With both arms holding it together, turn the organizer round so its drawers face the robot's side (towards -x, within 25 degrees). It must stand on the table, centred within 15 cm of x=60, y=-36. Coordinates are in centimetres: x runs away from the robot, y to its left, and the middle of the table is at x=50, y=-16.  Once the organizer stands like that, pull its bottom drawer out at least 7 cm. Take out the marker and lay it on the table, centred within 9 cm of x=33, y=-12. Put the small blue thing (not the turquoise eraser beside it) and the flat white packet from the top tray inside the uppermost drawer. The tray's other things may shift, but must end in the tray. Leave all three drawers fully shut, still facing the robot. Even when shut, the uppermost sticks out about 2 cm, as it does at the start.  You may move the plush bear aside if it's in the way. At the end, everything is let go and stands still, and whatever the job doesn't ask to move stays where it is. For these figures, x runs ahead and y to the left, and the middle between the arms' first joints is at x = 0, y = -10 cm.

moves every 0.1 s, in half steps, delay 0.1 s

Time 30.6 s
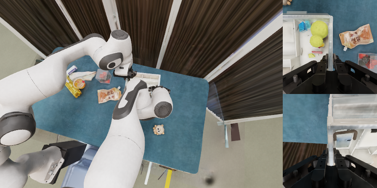C573 R529687320509581557401500515011e476577206 L479686334498599486401500514011e388611266

hold
hold
R501500504
R501500504
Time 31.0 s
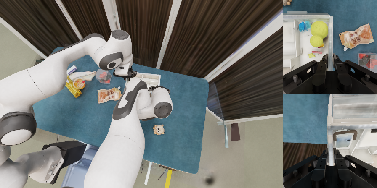C573 R529687320509581557401500515011e476577206 L479686334498599486401500514011e388612266

hold
hold
hold
hold
R500500500500500500534 L499500502502502501535
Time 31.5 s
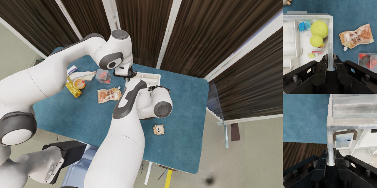C573 R529687321509581558401500515011e476578206 L479686334498599486401500514011e388612267

R500500500500502500534 L499500502500502500535
R500500500500500500534 L500500500500500500533
R500498500501500498525 L501496496500500500524
R498488491500500500516 L501482498500500500514
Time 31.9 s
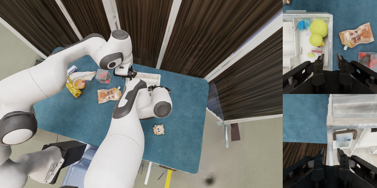C573 R529687321509581558401500515035e476577206 L479687335498599486401500514037e388612267

R499478483500500500507 L500470500500500500505
R497458462 L498446499
R499444448496500501500 L499432496504500499500
R533464424480500505510 L497446466513502498518
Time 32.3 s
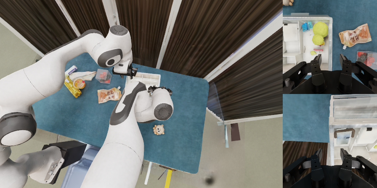C573 R529682317510581558401501516046e475576201 L479679335499599487401500514046e387610265

R532490447480500505510 L491476452517502499518
R562510439472500504508 L482498426523500499514
R526504474485498502500 L485500452518498497505
R552502442474500505509 L485494431526500495515
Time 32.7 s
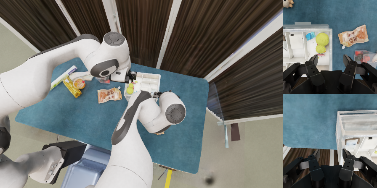C573 R537679305507589545401500515057e475574192 L478673325500600500401500515064e381595255

R570502425467500505509 L487496415535500496515
R592504400454502507517 L497520391542500493517
R594502407457500506510 L509538392542500493507
R574506424461500505515 L527570416540500493506
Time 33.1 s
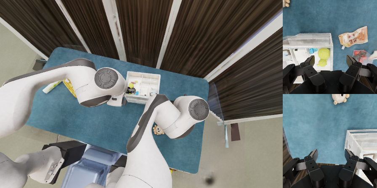C573 R552680289504597522401500515072e478574192 L477673307503597524401500515082e374582238

R570506431465500504507 L533586422539500495500
R547500453476500503508 L539586430535500494500
R529498471485500502500 L545584440533500493500
R509500490 L548584472524500495500
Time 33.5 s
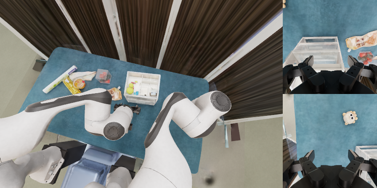C573 R565681276500600502401500515084e484576197 L484690290507587548401500515085e378582234

R502502494 L551588490518500497500
R501500498 L551582511511498499500
L551576517509500498500
L538552513507500498500
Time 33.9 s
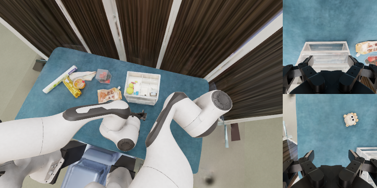C573 R565681276501600500401501515085e484576198 L493708287509582557401500515085e391591238

L524534509
L509510505
L504502501
hold
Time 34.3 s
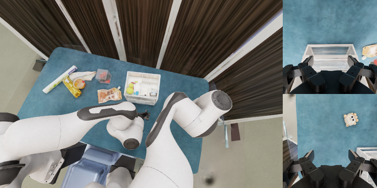C573 R565681275501600500401501515085e484576198 L498714289509580559401500515085e397597241

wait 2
L501508504
L501516511
L505532524
L509544532
L512550537
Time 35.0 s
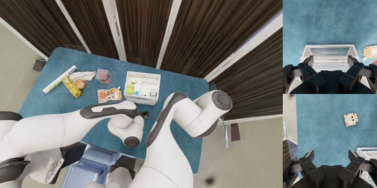C573 R565681275501600500401501515085e484576197 L498718292509580559401500515085e398600242

L510550536500498500500
L509536528
L508528521
L507518512
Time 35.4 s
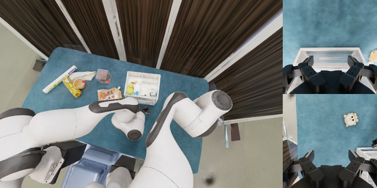C573 R565681275501600500401501515085e484576197 L499727299508580560401499514085e402607246

L505514512
L502508507500500500460
L501502502500500500460
L502500501500500500460
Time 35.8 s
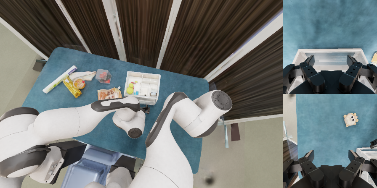C573 R565681275501600500401501515085e484576197 L500730301508580560401499514076e403609247

L502500501500500500460
L500500500500500500460
L500500500500500500460
L500500500500500500460
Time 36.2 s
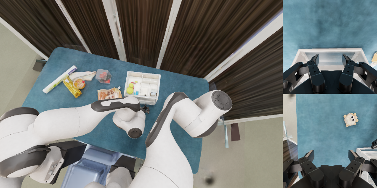C573 R565681275501600500401501515085e484576197 L500730301508580560401500514058e403609246

L486500404500500500460
L473500309
L476500333
L490500441
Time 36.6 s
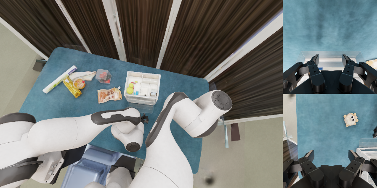C573 R565681275501600500401501515085e484576197 L497730278508580560401499514058e403604241

L504500543
L499500531
L497500476
L497500462
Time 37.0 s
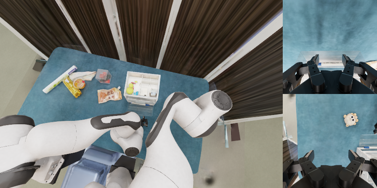C573 R565681275501600500401501515085e484576197 L496730277508580560401499514058e403603239

L496498478
L496498491
L495500488
L496500484
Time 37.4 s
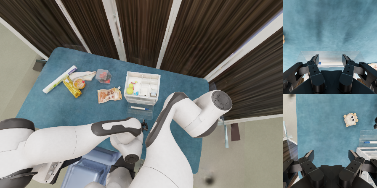C573 R565681275501600500401501515085e484576197 L496730272508579560401499514058e403602236

L496500491
L497500497
hold
hold
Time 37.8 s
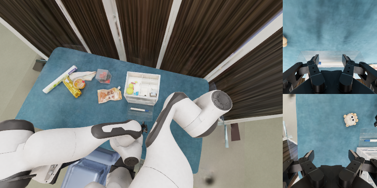C573 R565681275501600500401501515085e484576197 L496730269508580560401499514058e403601235

hold
L499500504
hold
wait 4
L500500500500500500519
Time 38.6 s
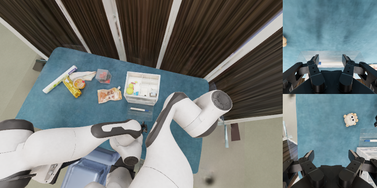C573 R565681275501600500401501515085e484576197 L495730270508580560401499514058e403601236

L500498500500500500519
L498486491500500500519
L497472480500500500511
L497460476498490493500
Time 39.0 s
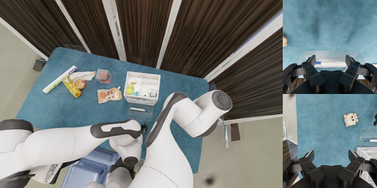C573 R565681275501600500401501515085e484576197 L495728269508580560401500514075e402600235

L495456480495478488495
L499462496491462481487
L501468504490452476489
L502476513489452474487
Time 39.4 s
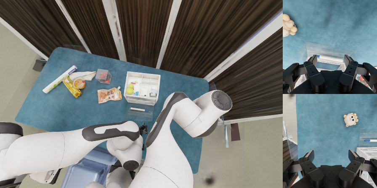C573 R565681275501600500401501515085e484576197 L495720266505582557401512492066e399596233

L502478515489452474493
L500480521489450474488
L503484526489450474493
L504492530489450474486
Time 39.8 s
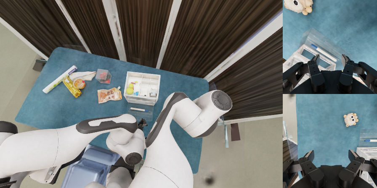C573 R565681275501600500401501515085e484576197 L494716270502586551415528456052e397594234

L503496532489452474492
L504496537489452474486
L504496535489452474493
L504494535489452474489
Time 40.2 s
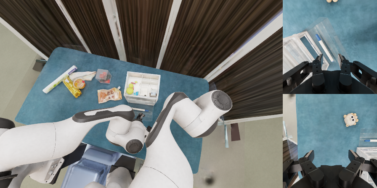C573 R565681275501600500401501515085e484576197 L495714276501590544444537426036e395594236

L504496535489450474494
L504496530490456476491
L503496526492464479495
L505498512495482488495
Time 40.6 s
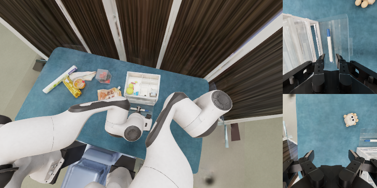C573 R565681275501600500401501515085e484576197 L495713283504592538480538410025e394594239

hold
hold
hold
hold
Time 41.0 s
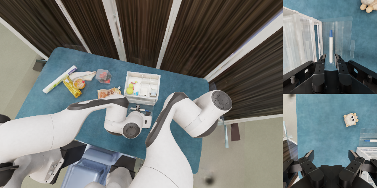C573 R565681275501600500401501515085e484576197 L495713284505593537485537408022e394594239

hold
L503510503
L504522507
L505544512
L508554515
